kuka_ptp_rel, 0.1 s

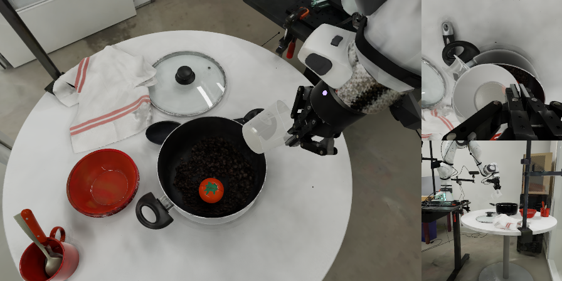R joints 6 18 12 -126 -32 146 77, 554 145 223, 16 -19 -97, 56 82 -7, 6. Camera 819 209 663, -31 -33 -89, -73 69 0

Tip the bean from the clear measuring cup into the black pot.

PTP_REL {A1 -1.34, A2 0.88, A3 1.67, A4 1.15, A5 4.13, A6 -2.54, A7 -4.94}
GRIP(0.0)
